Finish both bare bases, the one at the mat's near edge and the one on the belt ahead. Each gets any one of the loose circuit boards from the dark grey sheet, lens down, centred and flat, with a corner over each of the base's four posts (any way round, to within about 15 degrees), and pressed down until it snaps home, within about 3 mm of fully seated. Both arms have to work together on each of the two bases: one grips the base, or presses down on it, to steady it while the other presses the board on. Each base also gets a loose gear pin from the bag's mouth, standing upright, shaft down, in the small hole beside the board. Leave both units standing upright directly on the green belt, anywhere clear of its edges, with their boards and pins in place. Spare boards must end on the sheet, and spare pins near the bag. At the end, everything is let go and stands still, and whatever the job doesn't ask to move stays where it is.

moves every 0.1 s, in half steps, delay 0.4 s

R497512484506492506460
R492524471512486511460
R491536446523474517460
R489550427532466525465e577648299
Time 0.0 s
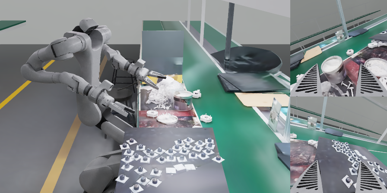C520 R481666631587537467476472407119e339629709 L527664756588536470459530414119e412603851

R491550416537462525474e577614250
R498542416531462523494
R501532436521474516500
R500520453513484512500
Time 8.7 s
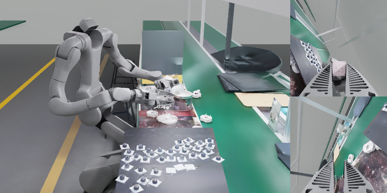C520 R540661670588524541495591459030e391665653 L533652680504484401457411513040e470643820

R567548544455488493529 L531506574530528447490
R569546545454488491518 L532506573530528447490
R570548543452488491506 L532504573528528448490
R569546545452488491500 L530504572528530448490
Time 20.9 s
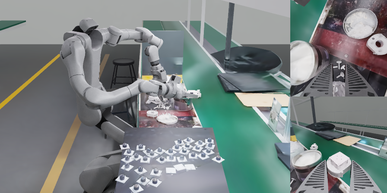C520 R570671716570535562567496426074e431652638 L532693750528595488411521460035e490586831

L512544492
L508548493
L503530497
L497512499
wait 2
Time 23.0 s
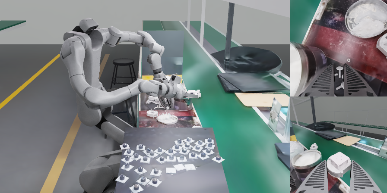C520 R571671716570535562567496426074e431652638 L537705748529595488411522460023e493592828

L496502499500500500495
L496476499498500501505
L496452499
L504458501
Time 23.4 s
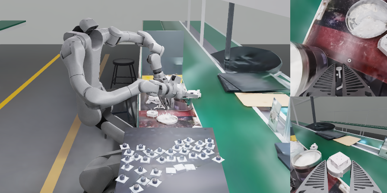C520 R571671716570535562567496426074e431652638 L537705748529595488411522459017e493592828

L507482502
L500494500
L500496500
L500496500
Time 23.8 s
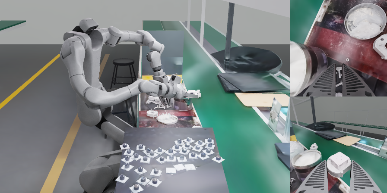C520 R571671716570535562567496426074e431652638 L536701748528595487411521459017e492590828

hold
hold
hold
hold
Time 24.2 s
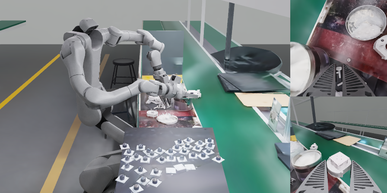C520 R571671716570535562567496426074e431652638 L537700748529595487411521459017e492589828

hold
L502482499494502496500
L503464497487502494500
L508430493477500489500
L506448500477500489500
L490484484485508493500e433546532
L470490517477504495500e370624563
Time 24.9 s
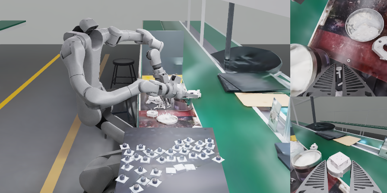C520 R571671716570535562567496426074e431652638 L537697747530594484411522460017e490588831

L465498521478502499500e384606556
L482454526459498491500e321636581
L503410531441496483500e269638591
L535382521424494476500e256636583
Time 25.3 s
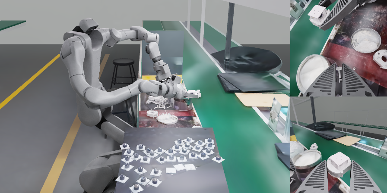C520 R571671716570535562567496426074e431652638 L542683743539588472413526459017e479586837

L568366523413494470500e263626567
L595368523411494464500e301614543
L607388515416496462500e366604512
L612422481423500462500e455608474
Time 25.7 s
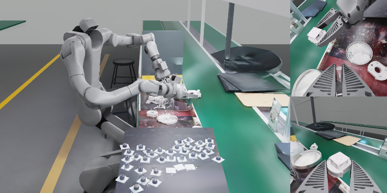C520 R571671716570535562567496426074e431652638 L542675731541578453411524462017e469600841

L617440441425504463500e532622435
L607464436440502468500e562618418
L595484445455500474500e565604409
L556498474478500485500
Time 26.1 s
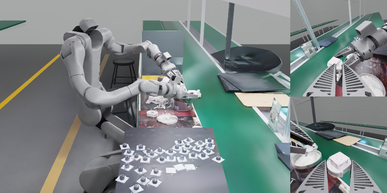C520 R571671716570535562567496426074e431652638 L557654725552538423415518451017e449619845

L528504494494498494500
L508508499
L499510498
L499508498
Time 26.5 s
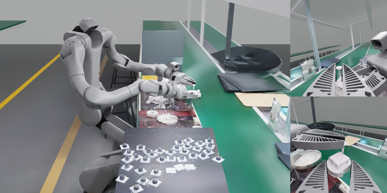C520 R571671716570535562567496426074e431652638 L573652714553500415416514447017e456638833

L499508498
L499508498
L497506499
L497504499
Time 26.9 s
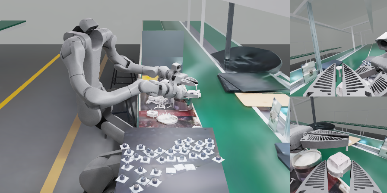C520 R571671716570535562567496426074e431652638 L576652714554498416417514446017e458641831

hold
L498508501499502498500
L497514503
L499518504
L498518501
L500516500
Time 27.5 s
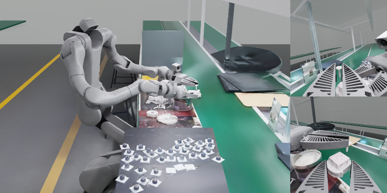C520 R571671716570535562567496426074e431652638 L576652713554498416417515447017e458641830

L500512500
L500512500
L500510500
L502508499
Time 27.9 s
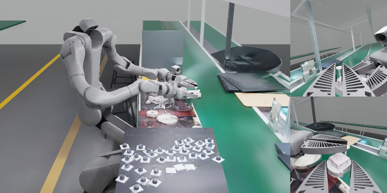C520 R571671716570535562567496426074e431652638 L575656714553497415417515447017e458642829

L501508497
L499508498
L500506500
hold
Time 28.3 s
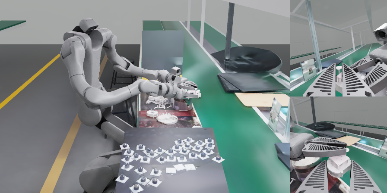C520 R571671716570535562567496426074e431652638 L575658714553497415417515447017e458643828

hold
hold
hold
hold
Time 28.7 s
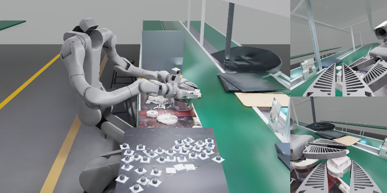C520 R571671716570535562567496426073e431652638 L576660714553497415417515447017e458643828

L500502500
L500502500499500498514
L500502500499500498514
L500500500500500500510
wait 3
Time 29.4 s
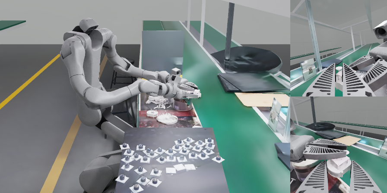C520 R571671716570535562567496426073e431652638 L576660714553497415417516447024e458644828

L494498508
L488496519
L479492535
L469486545
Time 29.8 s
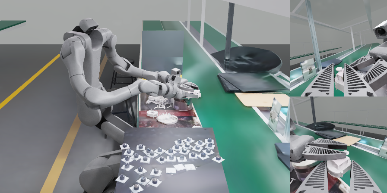C520 R571671716570535562567496426073e431652638 L576660714553497415417515447028e458644828

R511508500498506494490 L456478560
R522516503498512488490 L444470575
R545542514499526485490 L442476569
R570562518499538485490 L446486557
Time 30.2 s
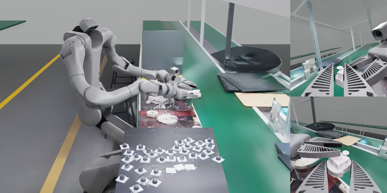C520 R571671716570535562567496426073e431652638 L573659719553497416417516447029e454642831

R581574531500542494490 L463490539
R590576532502546499490 L476494523
R585574531506542504490e545492650 L489494510
R574574535509536507490e552470645 L495494504
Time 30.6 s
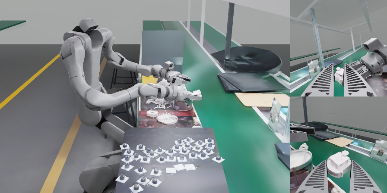C520 R579675715581529550555488417073e430655646 L564652733554496416417516447029e444635839

R549568525513522512490 L498494501
R532556518514508516490 L500494500
R521546505514504514490 L500492500
R515538505511502513490 L500492500
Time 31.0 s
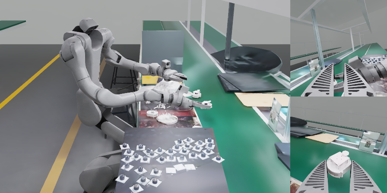C520 R597692718593529523527488405073e436657670 L560652737553498415417515447029e440632842

R508526504506500506490 L500494500
R504514501
R502508499
hold
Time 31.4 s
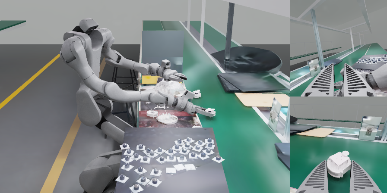C520 R602704721591537519521498402073e444651683 L560652737553497415417515447029e440632842

hold
hold
R500500500500500500526
R500500500500500500526
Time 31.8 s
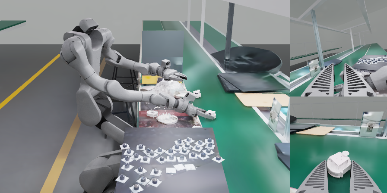C520 R603707721590538519521500402073e446649685 L560651737553497415417515447029e440631842

R500500500500500500522
hold
hold
hold
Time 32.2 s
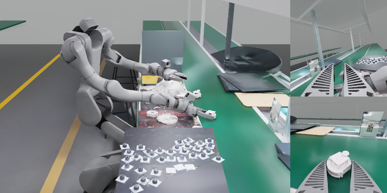C520 R603707721590538519521501402085e446648685 L560651737553497415417515447029e440631842

hold
R490492497
R479484495
R455470486
R436458480
R435452449502504506500
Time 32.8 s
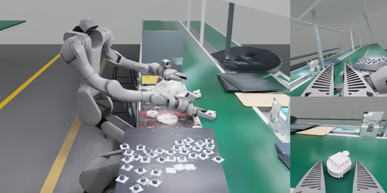C520 R603706722590538520521501402096e445649684 L560651737553497415417515447029e440631842

R443452416501508510500
R457452386500510511500
R466454376500512511500
R472456368500514513500
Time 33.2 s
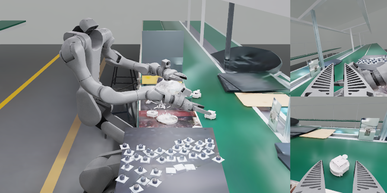C520 R595697719591538520521501402096e437656677 L560651737553497415417515447029e440631842

R471454372500512513500
R471462370498512513500e509494478
R473466365498514513500e514490480
R472480374502512512460
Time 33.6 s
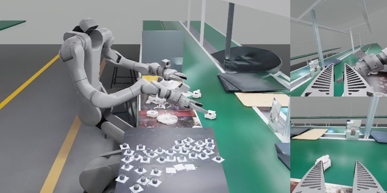C520 R588687699589543514514503401097e432660668 L560651737553497415417515447029e440631842

R475486369500512513460
R474498361500512513462
R475506364500512511487
R474522361500514513495
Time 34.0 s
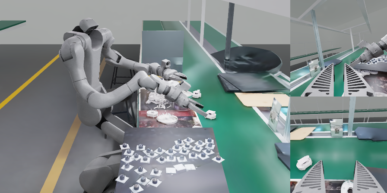C520 R583679668585552505502505400087e434658661 L560651737553497415417515447029e440631842

R474526361500514513500
R478524374500512511500
R479522388500510511500e500474441
R485514422501506508500e499476449
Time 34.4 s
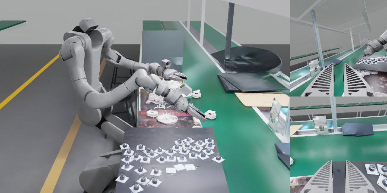C520 R578679641581558497492506400039e437654652 L560651737553497415417515447029e440631842

R492504437498506505500
R498502475
hold
R499500504
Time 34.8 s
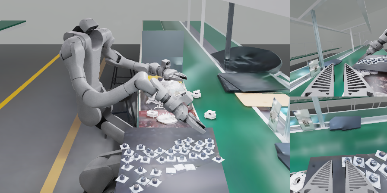C520 R574684618576565492485506401039e437650642 L560651737553497415417515447029e440631842

R499500504
R499500504
hold
hold
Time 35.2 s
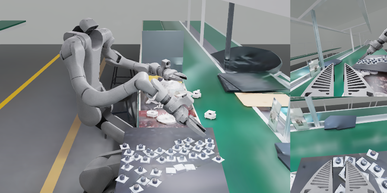C520 R573684612575566490482505402039e438649639 L560651737553497415417515447029e440631842

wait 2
R511510500
R521518499
R533526492499500496500
R542532492e509492495
R533528490
R525514487
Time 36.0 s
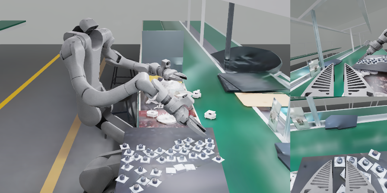C520 R574686613575566491483505402039e438648639 L560651737553497415417515447029e440631842

R514504493501502497473
R507500495501502497473
R503500497500500500488
R501502497500500500495
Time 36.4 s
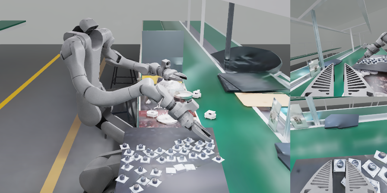C520 R580692613575565491484505401039e440647638 L560651737553497415417515447029e440631842

R501502497500500500495
R499502496500500500495
R499488498506500498505 L495500491496502506532
R499474498511500496500 L490502482492504513532
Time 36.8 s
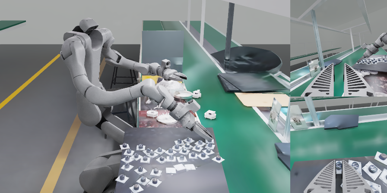C520 R582692612576564491483505402018e441646639 L560651737553497415417515447029e440631842

R491444510526498491500 L474506458485510529517
R484420521537496485500 L463508437477516542500
R454426548545496482500 L454508425473520550500
R428444579551494482500 L454504423473520550500
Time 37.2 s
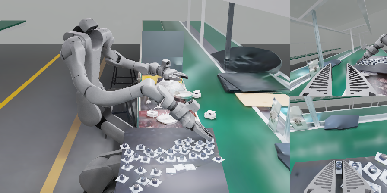C520 R582690612576564492484508402018e440646638 L560650737553496415416512447050e440631842

R412466597553492483500 L453504421473520550500
R409472602552492484500e410558532 L453504421471520551500
R410472604552494484500e403556539 L455500422471520551500
R411472591550496484500 L458500424471520551500
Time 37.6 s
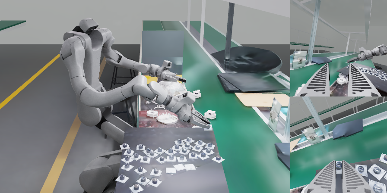C520 R577673618584553511488537408018e435648636 L553651725545496411413477457059e442632841

R411470591552496484500 L458500424471518551500
R413464597553496483500 L461502425471518551500
R413462595553496481500e397532575 L461500425471518551500
R412462593553494481500e393522576 L463500426471518551500
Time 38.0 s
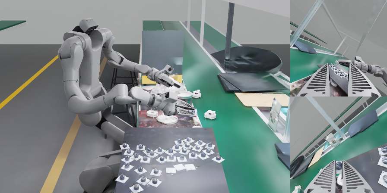C520 R560664638589533532500569427018e419659643 L543651709534491406424439478059e446636838

R422472579546496486500 L466500436473516544500
R434474570540498488500 L472500444477514536500
R455478546529498492500 L482500462485510524500
R470488530520498495500 L489500476493506515500
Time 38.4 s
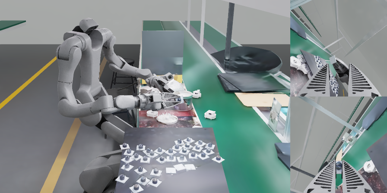C520 R543654657590507543514589457018e402666657 L534652694527482405450413502059e450643831

R485492516508500497500 L496502489496502508500
R494496508 L495504493
L497504497
L497502497
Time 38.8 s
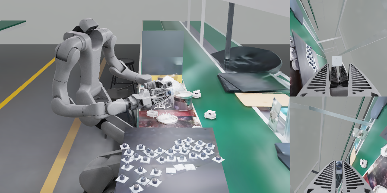C520 R532649668589490544521596480018e390668670 L529651685524475406471406518059e452649824

L497502497
L499502496
L499502498
L499502498
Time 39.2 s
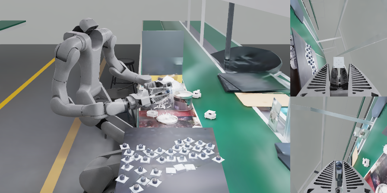C520 R531648670589488544522596482018e389667672 L528651684524474406473406519059e452650824

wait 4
L504498488
L506494476
L514488463499500503500
L517484453
L516482462
L516482473
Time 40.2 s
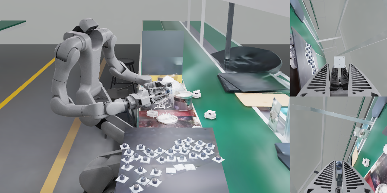C520 R531648670589488544522596482018e388667672 L528652682523475406474405519059e453650822

L511490488498498501472
L508494497498498501472
L504498501501500502488
L503498501500500500492
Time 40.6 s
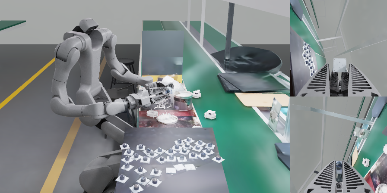C520 R531648670589488544522596482018e388667672 L530650674523475406475405519059e456653818

L503498503500498500492
L503498503500498500492
R498500501502498499514
R498500501502498499514
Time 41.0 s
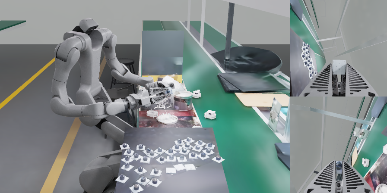C520 R531648670589488544522596482018e388667672 L531649672524475406476405520040e457653816

R500500500500500500509
hold
hold
hold
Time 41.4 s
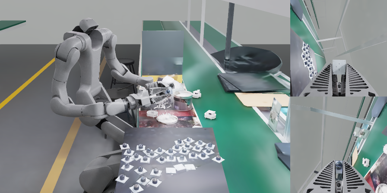C520 R531649670589488544522596482025e388667672 L531649673524475406476405519040e457653816

R499498492
R497498486
R492496471
R490496459
R481514475487498498500 L501502508504504494490
R471530496473496497500e465492466 L503504516509508488490
R461548529463496496500e443490482 L511512536520514474490
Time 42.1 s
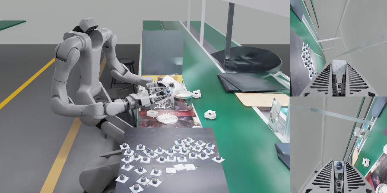C520 R530648669589488544522596482029e388667671 L531649673524475406476405519040e457653817

R461560552456496495500 L514520550529520462490
R459562570456492495500 L518520564535524456490
R460560567456494495500 L520522569536526453490
R460560567456494495540 L525520572538524451490
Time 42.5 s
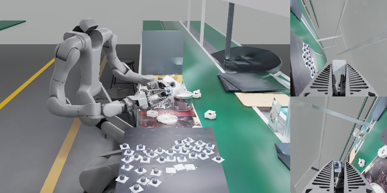C520 R527650665588490546524594474029e386667666 L532649674521476405473405518040e459652818

R458558568456494495540 L525522572538524452490
R458560566454494495538 L523520570536524453490
R458558566454494495520 L525518572536524453490
R458558566456494495510 L526516573536524453490
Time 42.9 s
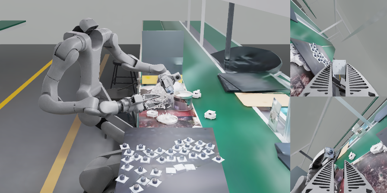C520 R519665678586505550529577443038e371664666 L534653688499497400444417503040e473635826

R460560565456494495500 L528512573536524453490
R460560565456494495500 L529510570536524451490
R460560565456494495500 L527508569536526451490
R462556560457494494500 L525510570536526451490
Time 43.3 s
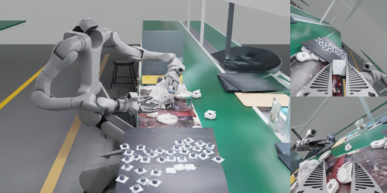C520 R512677691585519550534553422083e359658668 L537659701485526405420440497040e482618829

R464550555460494495500 L525510570536524451490
R471540544469496496500e479484505 L520510561530522460490
R479532535475496496500e484488510 L514510552526520465490
R487520524484498497500 L511506536519514476490
